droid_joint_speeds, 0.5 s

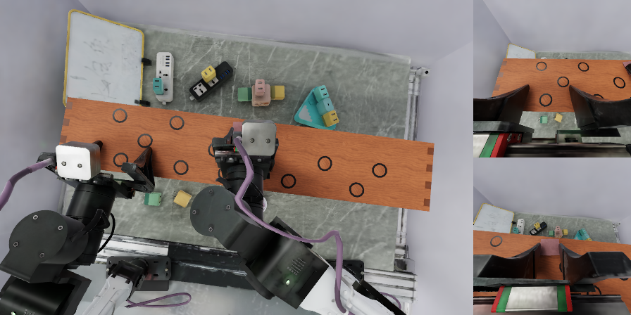R joints 53 108 126 -49 49 23, 377 -9 390, 94 -1 -34, 0 -100 2, 44. L joints -22 69 85 -38 -15 -5, 343 215 387, 93 -9 -35, -10 -100 0, 91. Camera 298 8 853, 7 -1 -100, 2 -100 1

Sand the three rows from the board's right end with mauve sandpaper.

[-0.13, -0.27, -0.37, -0.02, 0.00, -0.04, 0.69, 0.00, 0.00, 0.00, 0.00, 0.00, 0.00, 0.00]
